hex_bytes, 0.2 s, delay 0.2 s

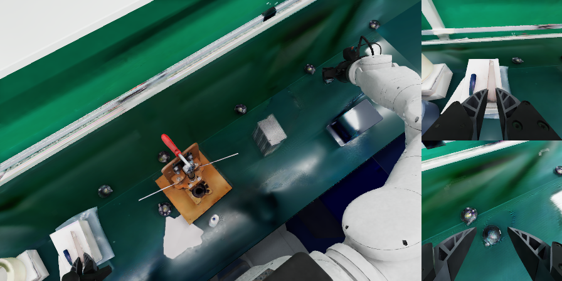R 450 928 595, -8 82 57, 99 0 14, 60. L -364 894 -37, -39 62 68, 87 1 49, 19. Camera 975, 0 94 33, 100 0 0

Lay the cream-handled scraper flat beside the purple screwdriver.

8008008008008008005488068008017F98038088D1
